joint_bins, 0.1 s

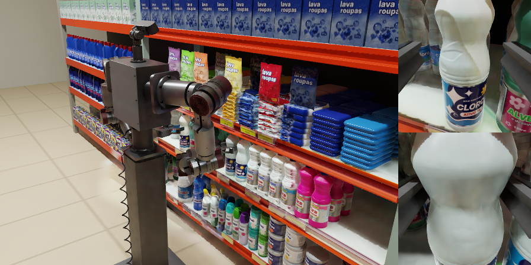R joints 109 -101 -144 -53 97 -64 -69, 427 -118 171, 99 6 -10, 6 -100 -1, 65. L joints 86 91 -7 -67 71 111 -119, 349 313 171, 95 31 -8, 31 -95 0, 72. Camera -766 -1443 892, 55 76 -34, 81 -59 0

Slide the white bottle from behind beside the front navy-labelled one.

128 128 128 127 128 128 128 77 128 128 128 128 128 128 128 226
